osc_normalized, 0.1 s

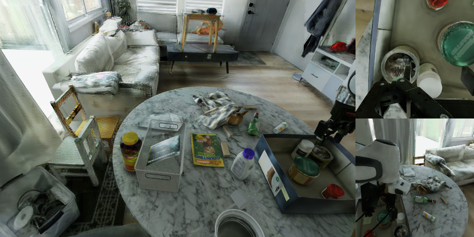R 373 -263 159, -13 1 -99, 43 90 -5, 72. Camera 366 465 595, 61 -49 -63, -60 -80 5

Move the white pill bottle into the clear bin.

[0.033, -0.022, 0.008, -0.007, -0.032, -0.040, -0.63]
